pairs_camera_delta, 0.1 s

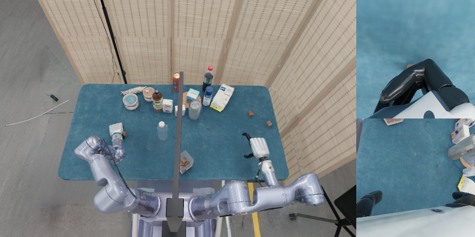R 358 146 1161, -53 10 84, -7 -100 7, 102, tips -16 72 136, -21 161 137, -27 79 86, -39 82 70, -56 79 65. L -352 102 1398, 31 40 86, -24 -84 48, 31, tips 9 97 113, 28 126 138, 30 80 88, 41 82 68, 57 79 64. Camera 1289, 2 -50 -87

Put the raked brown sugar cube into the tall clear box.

L: position x=+4 y=-2 z=-9 rotation rx=+0.0 ry=+0.1 rz=+0.1 grip=-31
